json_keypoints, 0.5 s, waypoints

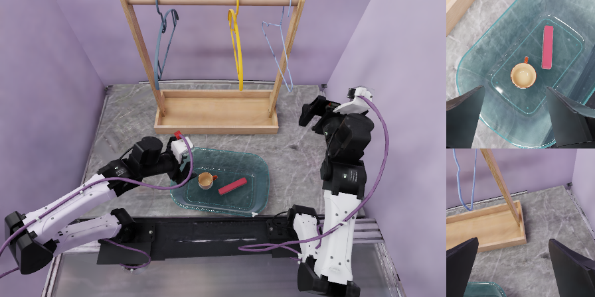R 253 -331 393, 99 -10 -11, -13 -97 -22, 87. L 182 68 197, 43 -75 -51, -87 -50 1, 77. Camera -195 -33 940, 51 -2 -86, -3 -100 1
{"right": {"points": [134.8, -318.9, 406.5, 260.1, -279.4, 405.5, 246.7, -383.0, 381.4]}, "left": {"points": [130.7, 158.0, 257.8, 139.5, 44.0, 197.2, 223.9, 92.2, 196.7]}}

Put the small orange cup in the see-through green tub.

{"done": true}
